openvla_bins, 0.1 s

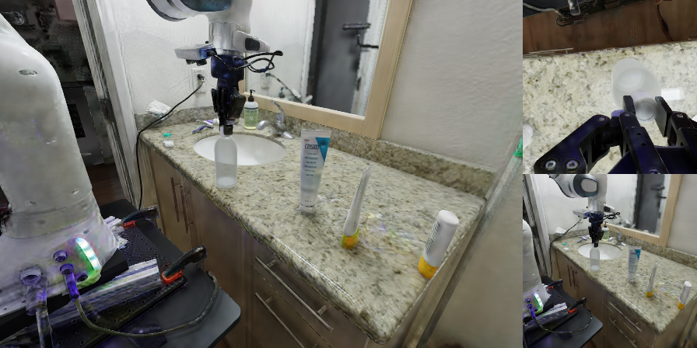R -88 -113 595, -10 91 40, -54 -38 75, 26. Camera 330, 2 -90 -44

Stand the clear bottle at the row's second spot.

128 128 128 128 128 128 1
